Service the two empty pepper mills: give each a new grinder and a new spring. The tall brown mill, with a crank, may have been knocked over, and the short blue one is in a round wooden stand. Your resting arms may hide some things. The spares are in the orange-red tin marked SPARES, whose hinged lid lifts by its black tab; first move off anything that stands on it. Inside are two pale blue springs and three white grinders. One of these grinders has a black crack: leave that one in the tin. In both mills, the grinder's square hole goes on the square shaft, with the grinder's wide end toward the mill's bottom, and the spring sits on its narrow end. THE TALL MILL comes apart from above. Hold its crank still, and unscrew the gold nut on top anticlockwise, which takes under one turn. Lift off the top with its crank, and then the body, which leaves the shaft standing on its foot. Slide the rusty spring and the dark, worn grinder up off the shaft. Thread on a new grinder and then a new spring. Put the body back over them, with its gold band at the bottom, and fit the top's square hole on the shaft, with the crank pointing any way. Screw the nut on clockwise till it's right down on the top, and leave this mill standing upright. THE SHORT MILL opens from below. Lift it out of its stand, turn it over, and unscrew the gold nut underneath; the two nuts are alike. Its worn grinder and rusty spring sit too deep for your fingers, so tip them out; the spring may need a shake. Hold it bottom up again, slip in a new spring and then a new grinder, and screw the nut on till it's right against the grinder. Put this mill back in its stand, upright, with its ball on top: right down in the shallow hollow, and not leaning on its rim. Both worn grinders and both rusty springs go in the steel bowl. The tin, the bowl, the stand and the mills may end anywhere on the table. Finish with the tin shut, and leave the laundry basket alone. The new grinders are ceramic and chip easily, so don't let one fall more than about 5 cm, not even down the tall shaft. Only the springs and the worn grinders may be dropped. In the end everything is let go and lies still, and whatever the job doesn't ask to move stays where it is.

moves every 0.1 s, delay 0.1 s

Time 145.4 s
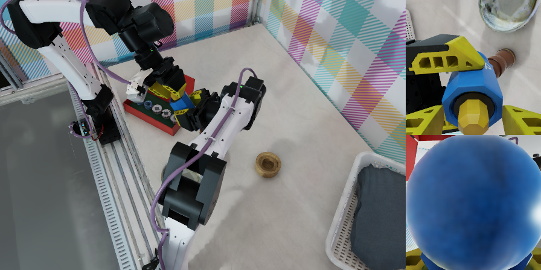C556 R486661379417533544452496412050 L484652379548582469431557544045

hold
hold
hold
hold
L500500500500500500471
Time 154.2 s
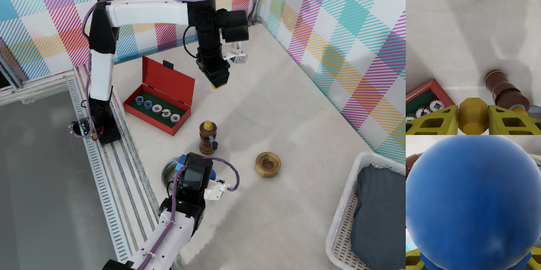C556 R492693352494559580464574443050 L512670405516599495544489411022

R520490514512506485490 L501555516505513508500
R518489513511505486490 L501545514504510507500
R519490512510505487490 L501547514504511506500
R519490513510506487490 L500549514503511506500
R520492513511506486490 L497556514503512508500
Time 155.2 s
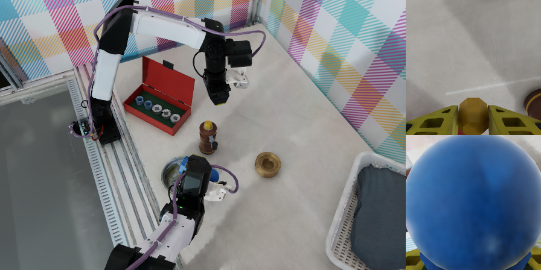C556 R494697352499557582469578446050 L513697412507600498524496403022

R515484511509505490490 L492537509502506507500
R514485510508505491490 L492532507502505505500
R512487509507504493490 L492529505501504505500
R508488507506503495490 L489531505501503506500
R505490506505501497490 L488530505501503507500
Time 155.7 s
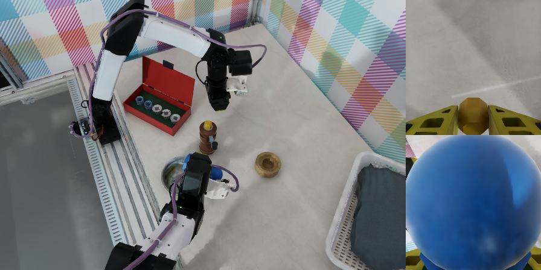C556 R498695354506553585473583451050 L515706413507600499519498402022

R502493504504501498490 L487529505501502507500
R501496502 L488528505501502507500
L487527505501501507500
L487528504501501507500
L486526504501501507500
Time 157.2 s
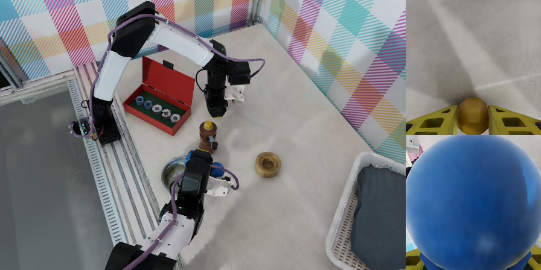C556 R499693355508549587475585454050 L513715415502600499517499401022

L497501500
L497501500
L497501500
L497501500
L497501500
L497501500
L497501500
L497501501
L497501501
L497501501
L498501500
L498501499
L498501499
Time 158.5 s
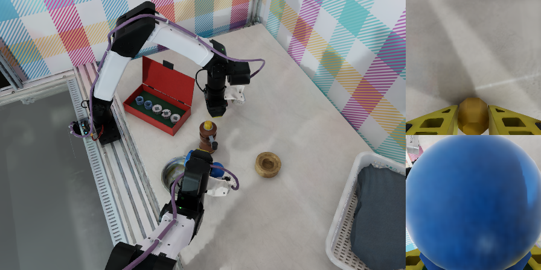C556 R499693355508549587474585454050 L512715415502600500517500401022

R499500500498489480490 L498501499499500500523
R499500500496478460490 L499500499499500500523
R500500500494468443490 L499500498499500500514
R500500500493463434490 L502497498
R500500500493461429490 L503482498
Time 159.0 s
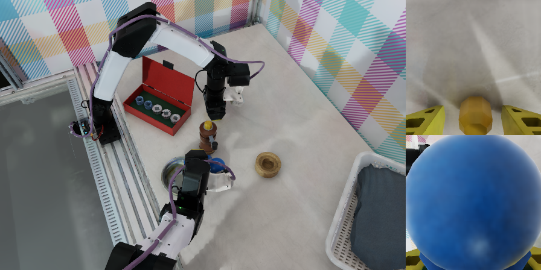C556 R499693355508549587521584450050 L511716415499600501517501401044

R499500500492459427490 L503467498
R499500500493463432490 L500453494499502498500
R500500500494466439490 L503442491499504495500
R500499500494469444490 L501435488499506494500
R500499500496478459490 L501444489499505494500
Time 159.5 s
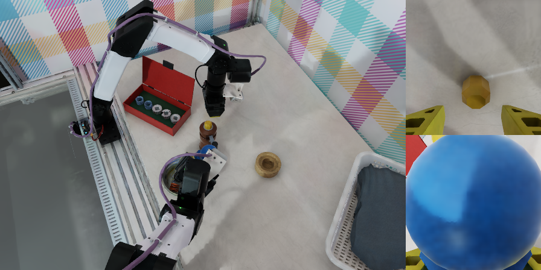C556 R499693355508549587588537471050 L509708415495600501515501401044

R500499500497486474490 L498444487499506494500
R500499500498492486490 L493445486499507495500
R500499500499495492490 L490439485499509495500
R500499500499497495490 L494446487499507493500
R500499500499498497490 L489445488499508493500
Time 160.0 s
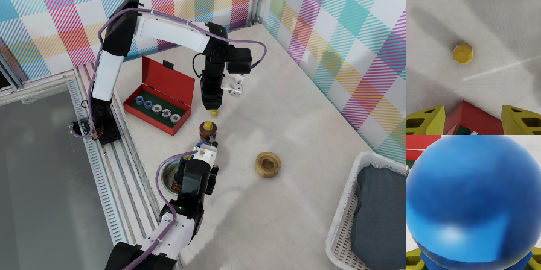C556 R499693355508549587597517481050 L507694410496600501506501400044

L483447488499509494500
L480443486499511494500
R500497502 L486450488498509493500
R500496502 L480453489498510493500
R500495503 L473457490498511494500
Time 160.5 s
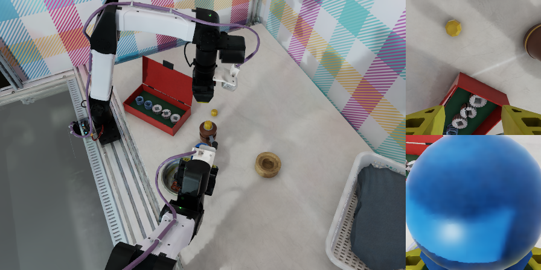C556 R498694355508551586597516482050 L500682407496600501496501400044

R500496502 L466456488499513495500
R501495502 L471464490499511495500
R501495502 L465474493499512496500
R500495503 L460484496499514497500
R500495503 L453487497499517497500
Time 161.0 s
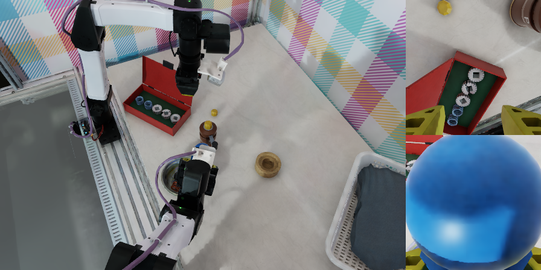C556 R498694355508551586597516482050 L490673405497600501483500401044

R500496502 L468485497498513495500
R500498501 L472494500498514494500
L472506504499515494500
L469514507499516495500
L483506506499513491500
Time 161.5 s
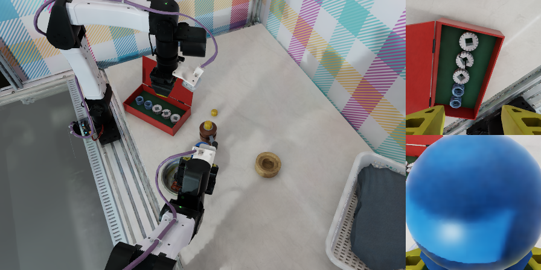C556 R499694355508551586597515482050 L471677406491600501464498407044

L496505507498510489500
L503507508499509489500
L503510508499508490500
L504507507499507490500
L506503506499505489500
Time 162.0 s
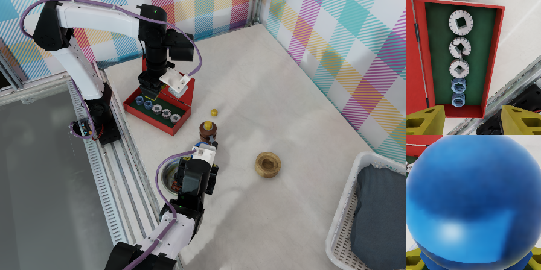C556 R499694355508551586597516482050 L466683409492600500453497412044

L507501505499504489500
L507500505499503490500
L507500505500503490500
L507499505500503490500
L506499504500503490500
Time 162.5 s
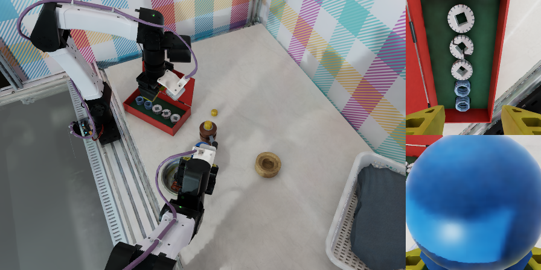C556 R499694355508551586597516482050 L465686410493600500450497414044

L507497504500502490500
L508495502500501491500
L509493502500500491500
L509493501500499491500
L509493501500499491500
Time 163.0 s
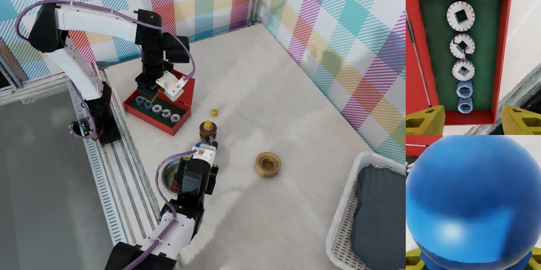C556 R499694355508551586597516482050 L464687411493600501447497415044

L509493501499499491500
L507494501499499493500
L505496500499500496500
L503499499
L502500498
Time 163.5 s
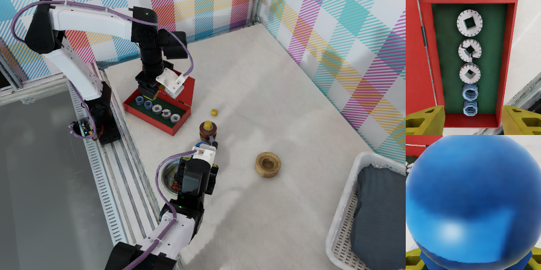C556 R499694355508551586597516482050 L466685412500600501448501415044

L502499498
L501499498
hold
hold
R491493499498497506490 L495506503
R481486499495494513490 L489513508
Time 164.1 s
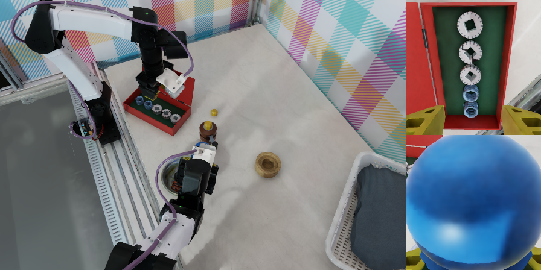C556 R499693355508550586597516482050 L467686412501600501447501415044

R474481499493491520490 L483520512
R470482498490489524490 L481522512
R470491495486488527490 L484521512
R470498492482488528490 L486521512
R472498493481488529490 L486521513
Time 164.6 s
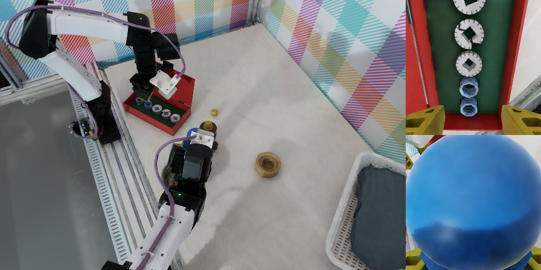C556 R490679359486549586593537494050 L459694417499600500449500414044

R475499494481488529490 L486521513501502498500
R478501496480488530490 L488520511501503498500
R479501496480488530490 L491520509501503498500
R481499498480487530490 L496519505501503499500
R483495500481487531490 L499518503
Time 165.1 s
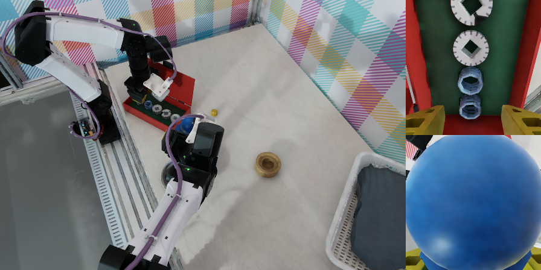C556 R485671363461551577580561500050 L453702421500600500449500414044

R486494501481487531490 L502516502
R487493501481487532490 L502517501
R488493501481487531490 L501517501
R489494500482488530490 L499517501
R490497497483489527490 L499515500
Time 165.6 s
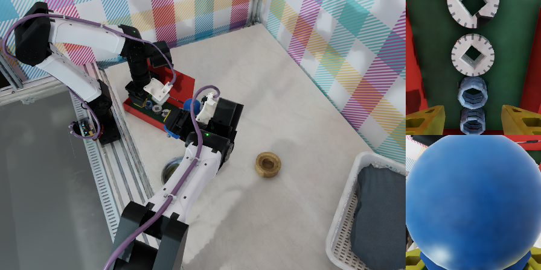C556 R484663370439545565561579502050 L454707421502600501447502415044

R491500494484491524490 L499513500
R493502492485492522490 L499512500
R494502492487493519490 L498511500
R495503492488493518490 L497510500
R495503493488494517490 L497510500
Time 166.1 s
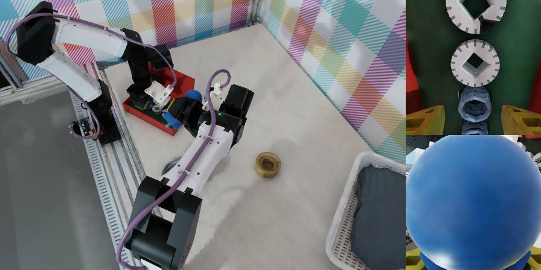C556 R484660373430540559550587500050 L454709422503600501447503415044

R496503493488494517490 L496510499
R496503493488494517490 L496510499
R496504491471503528490 L496508499
R495506489454513539490 L496507499
R495508487438521548490 L496506499
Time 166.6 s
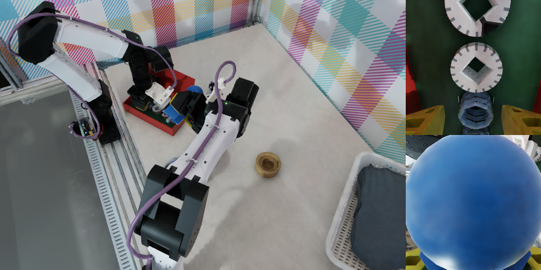C556 R484658375425537555537592488050 L455711422503600502447503415044

R495509488430525553490 L495506499
R496509488426526556490 L495506499499500503500
R496509488424527557490 L495505499
R496509488423528558490 L497502500
R496509489422528558490
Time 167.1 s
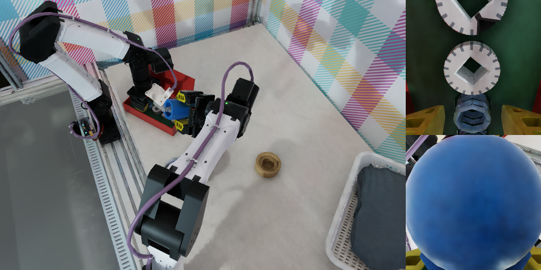C556 R484658375424537554484570430050 L454712421501600501447501415044

R496510489440520545490
R496510489458512533490
R496510489473506523490
R496510489480503518490
R496510489484501516490
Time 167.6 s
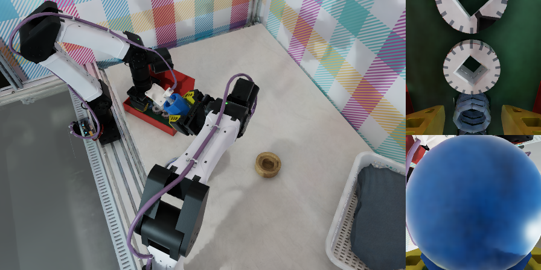C556 R484658375424537554451522416050 L454712422501600501447501415044

R496510489486500514490
R496511489487499512490
R496511490489499510490
R495507490491499507490
R495503492494499504490
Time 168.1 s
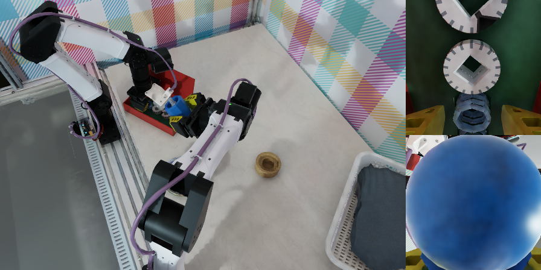C556 R484660374421533552448510415050 L454712422501600501447501415044

R496502493496499503490
R498502495
R499501497
hold
hold
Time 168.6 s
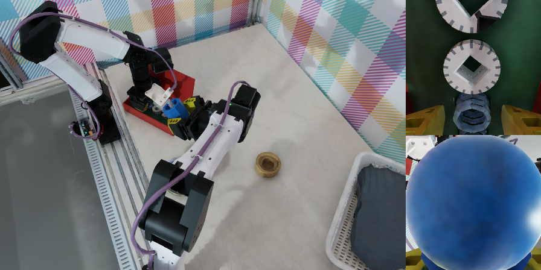C556 R483660372420533550449504414050 L454712422501600501447501415044

hold
hold
L500500500500500500476
L500500500500500500476
L500500500500500500487
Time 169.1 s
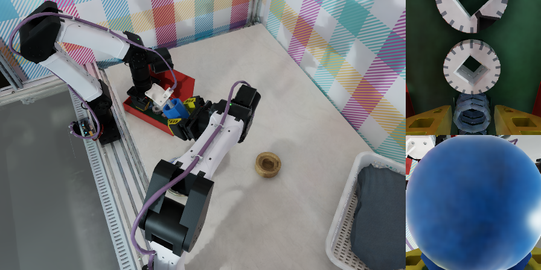C556 R483660372420533550449505414050 L454712422501600501447501415027

L500500500500500500494
L500500500500500500494
L500499500500500500494
L500485500500500500504
L500471500
L501455499501499499500
L500445498501498497500
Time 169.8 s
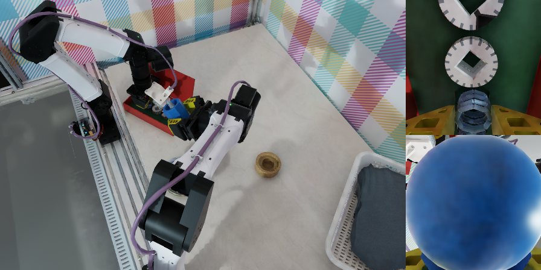C556 R483660372420533550449505414050 L454707422501600501447501415027

L498437492501498496500
L496433487501497495500
L496430482501497494500
L496430478500497493500
L497435475499498491500
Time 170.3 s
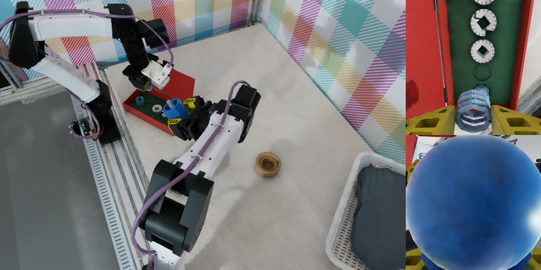C556 R483660372420533550449505414050 L458681419513599504447510416027

L499440474499498488500
L502444471498500484500
L505444468496500481500
L511445463493501481500
L515446459491501482500
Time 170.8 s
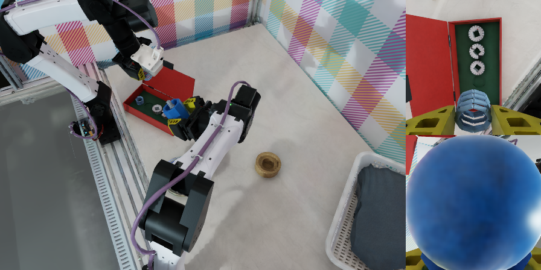C556 R483660372420533550449505414050 L461659407532595499443518420027

L518456459490500487500
L519466462489497492500
L520474465490495496500
L522479464488494494500
L521479464486493491500
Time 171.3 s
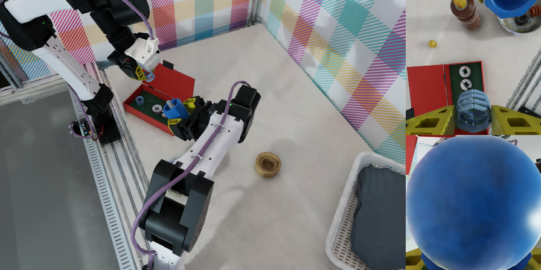C556 R483660372420533550449505414050 L468647391539591487440514421027

L520479468485492488500
L519479477487492487500
L520480478486491486500
L520482478485491486500
L518484478485492487500
